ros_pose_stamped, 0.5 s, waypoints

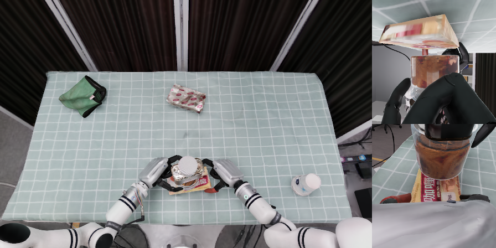R 359 -70 15, -24 82 -52, 96 28 -1, 78, tips -18 86 130, -26 150 144, -26 82 86, -46 82 82, -62 81 71. L 354 12 80, -15 -94 -30, 99 -15 0, 77, tips 10 84 133, 23 148 147, 27 81 88, 40 86 67, 56 85 55. Camera 195 -2 911, 39 1 -92, 2 -100 0
right_pose: {position: {x: 0.3590, y: -0.0703, z: 0.0149}, orientation: {x: -0.525, y: -0.697, z: -0.291, w: 0.392}}
right_gripper: {position: 0.0781}
right_thumb: {thumb_x: -0.0180, thumb_y: 0.0856, thumb_z: 0.1302}
right_index: {index_x: -0.0260, index_y: 0.1499, index_z: 0.1441}
right_middle: {middle_x: -0.0256, middle_y: 0.0815, middle_z: 0.0863}
right_ring: {ring_x: -0.0457, ring_y: 0.0823, ring_z: 0.0821}
right_little: {little_x: -0.0615, little_y: 0.0812, little_z: 0.0708}
left_pose: {position: {x: 0.3542, y: 0.0120, z: 0.0798}, orientation: {x: 0.612, y: 0.524, z: -0.449, w: 0.385}}
left_gripper: {position: 0.0772}
left_thumb: {thumb_x: 0.0098, thumb_y: 0.0837, thumb_z: 0.1327}
left_index: {index_x: 0.0227, index_y: 0.1475, index_z: 0.1467}
left_middle: {middle_x: 0.0269, middle_y: 0.0810, middle_z: 0.0878}
left_ring: {ring_x: 0.0396, ring_y: 0.0857, ring_z: 0.0671}
left_little: {little_x: 0.0555, little_y: 0.0852, little_z: 0.0545}

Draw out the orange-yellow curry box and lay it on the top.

right_pose: {position: {x: 0.3715, y: -0.1316, z: 0.0182}, orientation: {x: -0.524, y: -0.699, z: -0.292, w: 0.390}}
right_gripper: {position: 0.0331}
right_thumb: {thumb_x: -0.0181, thumb_y: 0.0852, thumb_z: 0.1305}
right_index: {index_x: -0.0261, index_y: 0.1493, index_z: 0.1442}
left_pose: {position: {x: 0.3544, y: 0.0117, z: 0.0802}, orientation: {x: 0.613, y: 0.524, z: -0.449, w: 0.386}}
left_gripper: {position: 0.0325}
left_thumb: {thumb_x: 0.0099, thumb_y: 0.0834, thumb_z: 0.1329}
left_index: {index_x: 0.0228, index_y: 0.1467, index_z: 0.1468}
